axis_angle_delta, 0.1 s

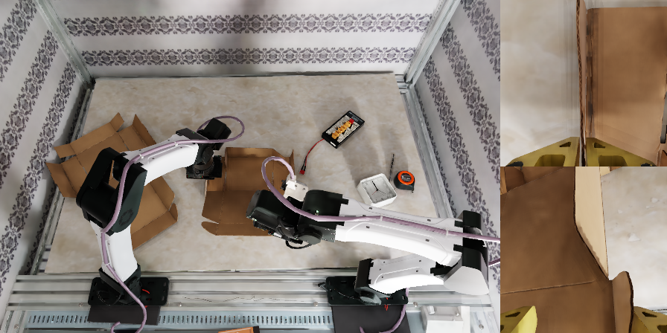R 128 -65 177, 39 23 -89, -23 -91 -34, 49. L 332 124 44, 25 6 -97, -1 -100 -7, 1. Camera -179 -23 966, 50 1 -87, 0 -100 -2

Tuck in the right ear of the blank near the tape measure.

right position: -0.4 -1.3 -0.6; rotation: -0.88 0.06 0.46 10.8; gripper: 4.8
left position: 0.0 0.0 0.0; rotation: -0.07 -0.42 0.91 0.1; gripper: 0.0
